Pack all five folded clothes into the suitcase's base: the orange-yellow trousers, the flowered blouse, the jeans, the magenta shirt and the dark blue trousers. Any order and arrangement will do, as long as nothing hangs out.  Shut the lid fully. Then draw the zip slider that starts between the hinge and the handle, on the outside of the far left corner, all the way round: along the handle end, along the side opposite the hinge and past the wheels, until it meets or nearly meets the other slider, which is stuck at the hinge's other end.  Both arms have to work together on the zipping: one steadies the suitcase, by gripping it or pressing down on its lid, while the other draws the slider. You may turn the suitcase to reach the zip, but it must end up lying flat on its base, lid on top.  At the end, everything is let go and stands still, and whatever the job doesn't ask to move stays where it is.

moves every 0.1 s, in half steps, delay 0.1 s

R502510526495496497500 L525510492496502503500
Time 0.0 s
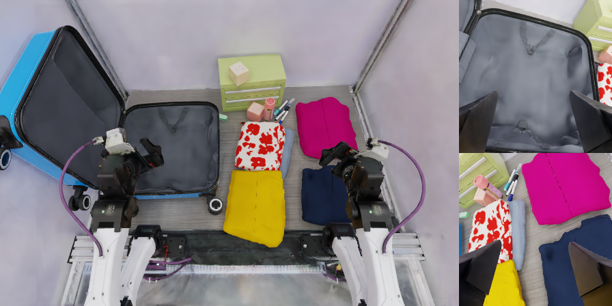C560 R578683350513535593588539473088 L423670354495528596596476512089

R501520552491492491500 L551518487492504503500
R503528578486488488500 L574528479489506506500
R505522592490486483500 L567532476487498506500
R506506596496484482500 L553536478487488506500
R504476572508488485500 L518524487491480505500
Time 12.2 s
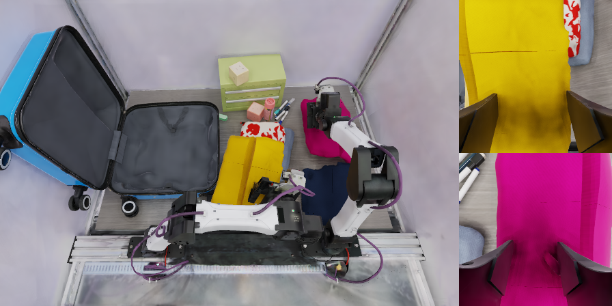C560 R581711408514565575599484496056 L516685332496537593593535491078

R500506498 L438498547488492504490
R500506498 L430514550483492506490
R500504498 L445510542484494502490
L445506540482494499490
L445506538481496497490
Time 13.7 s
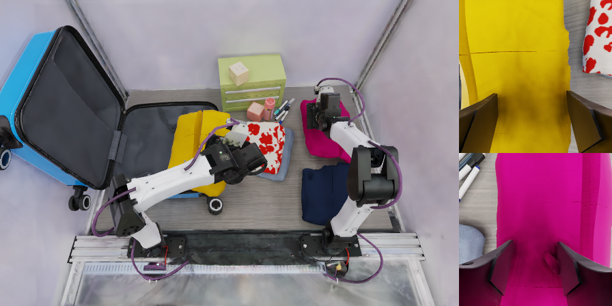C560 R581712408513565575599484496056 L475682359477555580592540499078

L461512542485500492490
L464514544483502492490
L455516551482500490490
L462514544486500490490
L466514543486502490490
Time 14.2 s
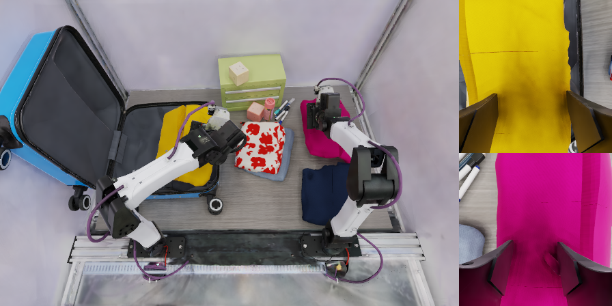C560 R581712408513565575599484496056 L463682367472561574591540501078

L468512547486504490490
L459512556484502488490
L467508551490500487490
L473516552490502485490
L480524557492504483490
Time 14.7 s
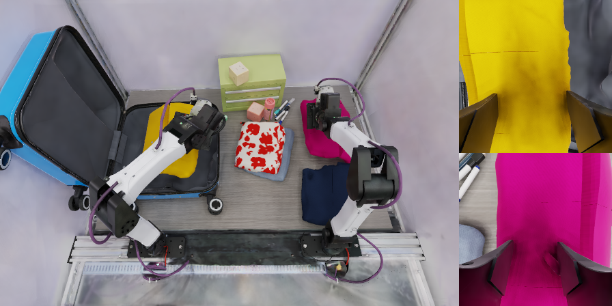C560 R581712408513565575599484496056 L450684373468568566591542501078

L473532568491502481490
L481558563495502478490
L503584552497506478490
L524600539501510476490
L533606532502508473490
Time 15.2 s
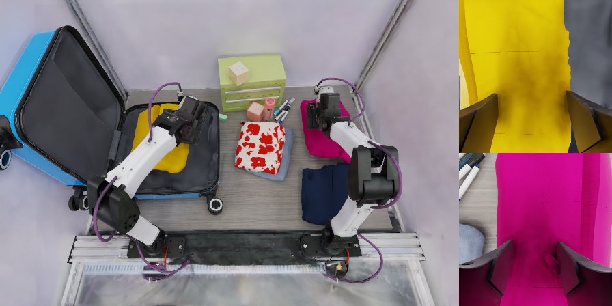C560 R581712408513565574599484496056 L442696377469574560592539500078

L535598535510506470490
L536590537514504470490
L536590537516504467490
L534588538515502466490
L534584538515502466490
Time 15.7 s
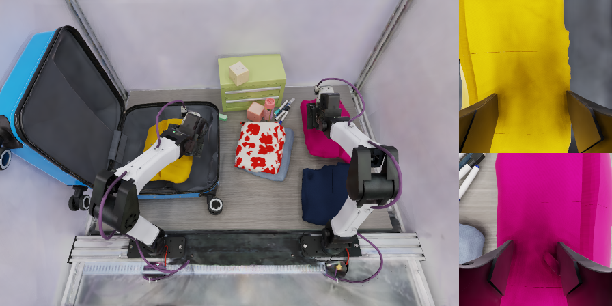C560 R581712408513565574599484496056 L442714377475576560595532499078

L534580538516502453490
L534578540516500443490
R484478488501494496490 L532564540514500443490
R466458474501488494490 L536544539515502449490
R452438462503484492490 L544528538516504453490
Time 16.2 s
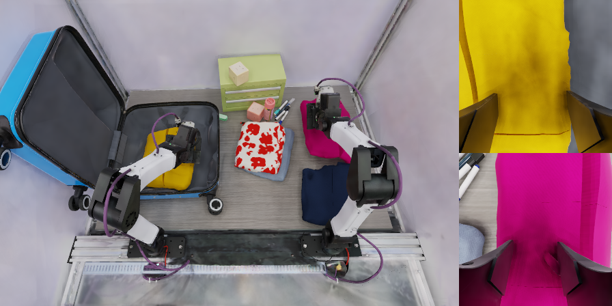C560 R580713407513566574599484497056 L441725378485578561598518502078

R455434466507484491490 L545522534513506462490
R446424461511482490490 L542516528509504466490
R443430456509480489490 L540510527508504473490
R440442446504480487490 L538510523507504475490
R449456451503482490490 L533512522507504477490
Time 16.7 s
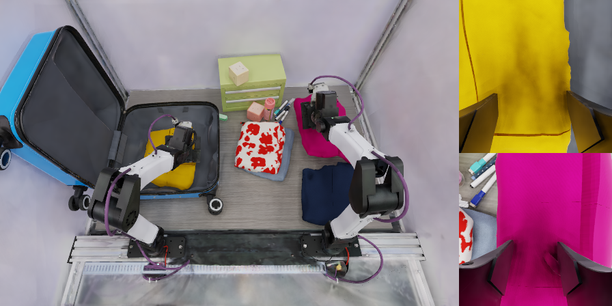C560 R570701402507563577598482506056 L442727379490577563599511502078

R454464458503484490490 L533512520507504477514
R463472465503488490490 L531510518505504479511
R465478469500488488490 L526506514506504483511
R468476470503488490490 L520504509502504488500
R474474473503490490490 L514506502501504492500
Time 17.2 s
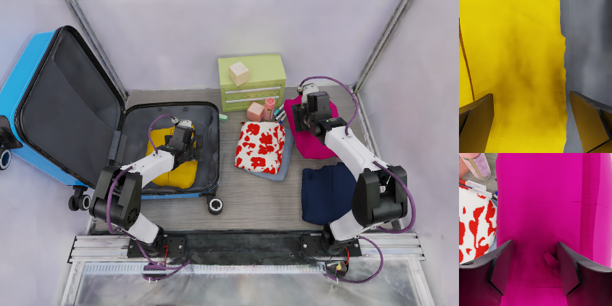C560 R561698397501564577597480515056 L445727382496575566600504502088

R481470478505492491490 L512506496497504494500
R483470480505494491490 L507506495
R484468484507494493490 L505508491
R484464484507494493490 L503508492
R482462486509494493490 L503506492
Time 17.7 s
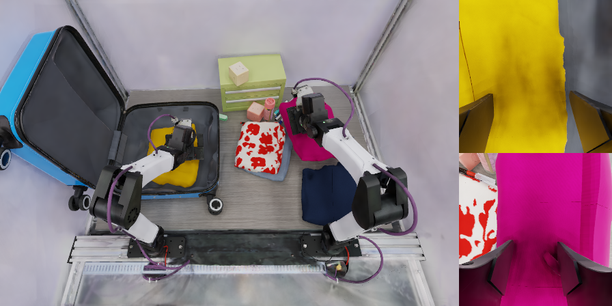C560 R558698395500565576596478519056 L446727383498575567600501501088

R486462488509496493490 L501506492
R491464491509496495490 L501506492
R495464495509498495490 L501506492
R499464496509498495490 L501506492
R499464496509498495490 L499506492
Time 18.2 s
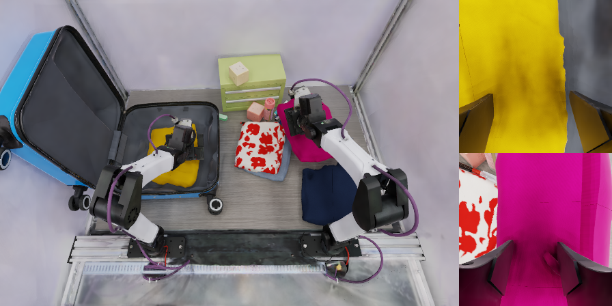C560 R557697394499565576595478520056 L446727383499575566600501501088

R497464496511498494490 L499506494
R498466498510498497490 L497506494
R498474500508498497490 L497506494
R501488504 L499504494
R501500504 L499504494
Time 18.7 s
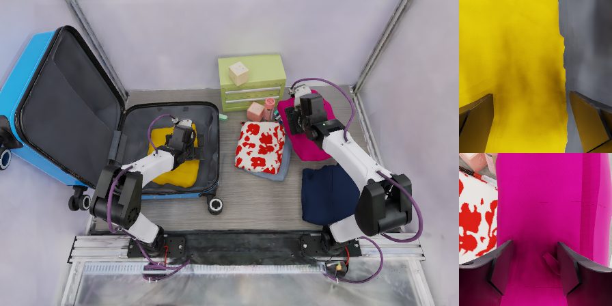C560 R557693393500562579595475520056 L446727383499575566600501501088

R499502504 L499504494
R498504502 L497504496
R496504503 L497502496
R498504502 L497502496
R498504502
R498504502
R498504502
R498504502
R498504502
R498504502
R471494494500494498490 L498486500
R443484486499486496490 L498472502
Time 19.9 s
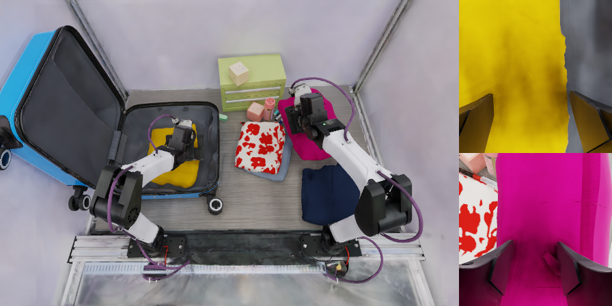C560 R556692393500561579595474520056 L446728382499576565600501500088

R420474479499480494490 L498458502
R439480480497484494490 L498458502
R446486477495488493490 L499444510508498501500
R450496475492488489490 L501428518514498500500
R435498469492486487490 L500412526518498499500
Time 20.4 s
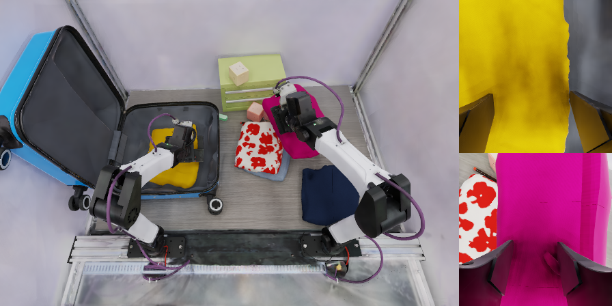C560 R541686391491559580591472531056 L446728378498582557600502500088

R448500473492488489490 L501412532522498499500
R448500473493486491490 L500396530528498500500
R448502475492486489490 L499388524530496500500
R435502471492484489490 L501376518533496501500
R448504475495486491490 L501386524532496499500
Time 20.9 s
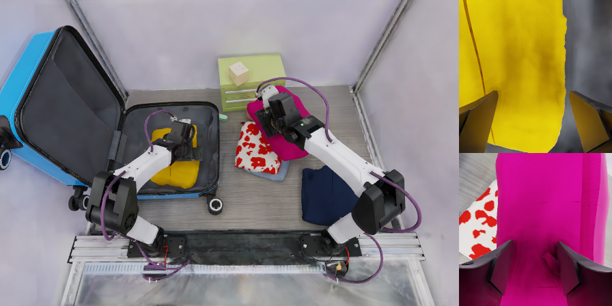C560 R526683387483561577585470542056 L446720375499583557600500500088

R446508473495484493490 L497382521533494501500
R448510475495484493490 L490380516533490503500
R434508473495480493490 L489368510533490505500
R444508478495482495490 L490378516535490505500
R442508478497480496490 L479382509535490505500
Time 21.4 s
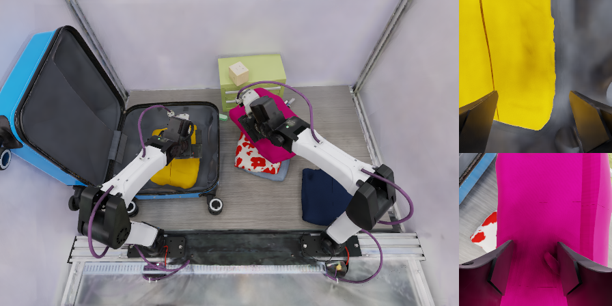C560 R511683382474562574578469554056 L448706372500580561600499501088

R440512478498478498490 L467390499533488505500
R424512474496474501490 L460386487533488505500
R432510477496476503490 L467392499533488505500
R424506478499474504490 L459396494535488505500
R423504481501472506490 L449410485533488505500
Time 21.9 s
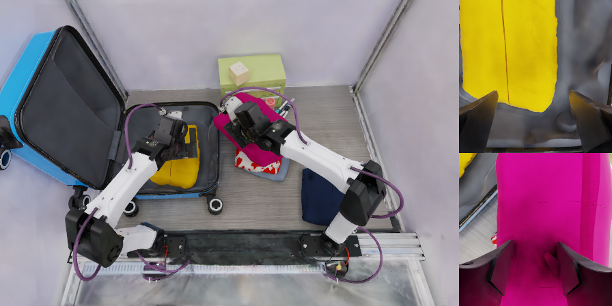C560 R500685378466563570571469563056 L444695366498576564600500504088

R408502481503468508490 L440414472531488506500
R423500485503474508490 L447424481531490506500
R419498483503472510490 L438434478527490508500
R417496485503470510490 L434444475524490511500
R403492485506466511490 L427444466524490513500
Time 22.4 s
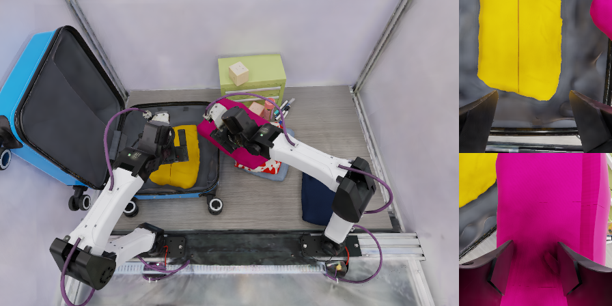C560 R487686375454562564562470573056 L437687358497572569600498507088

R419494487505472509490 L440446476524492511500
R417492485505470509490 L444444474526494511500
R415490484505468509490 L441448472524496511500
R401486486508466511490 L434444463524496511500
R419488487506470511490 L448448473524498511500
